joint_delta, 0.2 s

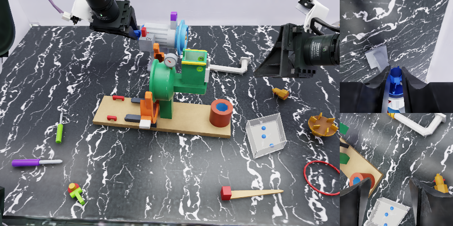R joints -1 89 47 1 -41 1, 373 -200 111, 58 64 -50, 49 -77 -41, 65. L joints -14 128 111 -44 -4 -95, 529 145 108, 50 -7 -86, 85 -12 51, 18. Camera -104 -8 483, 67 5 -74, 6 -100 -2

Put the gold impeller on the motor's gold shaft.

R495435492384585341504 L498502502498506502482
